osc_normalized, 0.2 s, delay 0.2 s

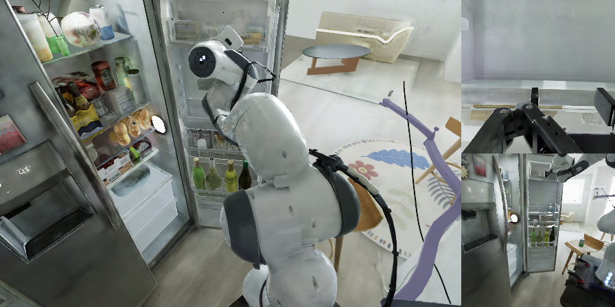R 654 -325 1449, 66 -70 -27, 72 69 -1, 62. Camera -66 218 1762, 59 -46 -66, -62 -78 -1

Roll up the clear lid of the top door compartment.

[0.024, -0.029, 0.073, 0.000, 0.000, 0.000, -0.41]
